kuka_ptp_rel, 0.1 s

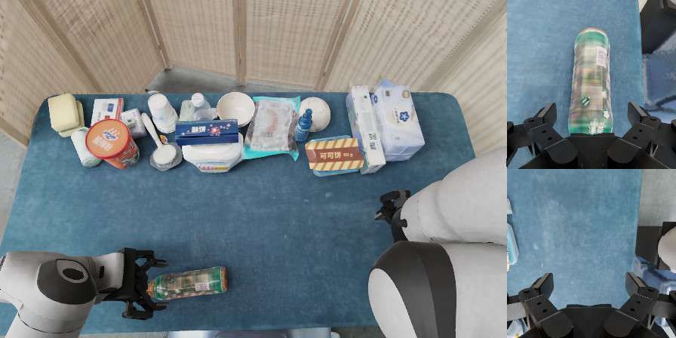R joints 0 -41 1 -154 -1 112 44, 320 -250 298, -4 -2 -100, -100 -3 4, 85. L joints -17 -8 30 -172 -54 138 93, 248 197 70, -5 -63 -78, -97 -15 19, 85. Camera 255 -1 841, 35 -2 -94, 0 -100 2

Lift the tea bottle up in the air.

L: PTP_REL {A1 -0.23, A2 1.14, A3 -0.66, A4 0.36, A5 -1.55, A6 -0.07, A7 1.08}
